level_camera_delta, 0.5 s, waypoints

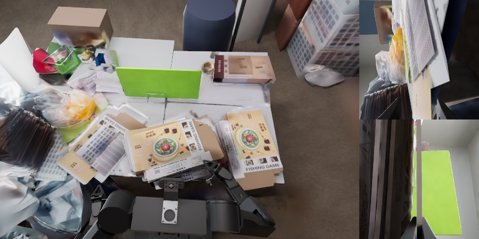R 168 1288 458, -78 2 62, -2 -100 1, 4. L -482 1357 312, -19 24 95, 5 97 -23, 33. Camera 1410, 1 86 51, 100 -1 0

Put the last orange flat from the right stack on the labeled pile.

R492495500502500502496 L500500500500500500501
